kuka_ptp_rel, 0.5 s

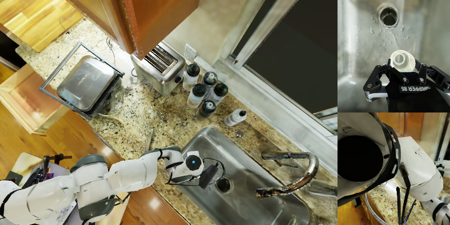R joints -46 72 -16 -71 2 150 -123, 363 -659 -145, -12 -25 -96, -95 32 4, 76. Camera 388 -459 1001, 23 8 -97, 34 -94 0

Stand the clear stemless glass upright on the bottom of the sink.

PTP_REL {A1 0.01, A2 -0.04, A3 0.05, A4 -0.02, A5 -0.27, A6 0.02, A7 0.24}
GRIP(35.8)
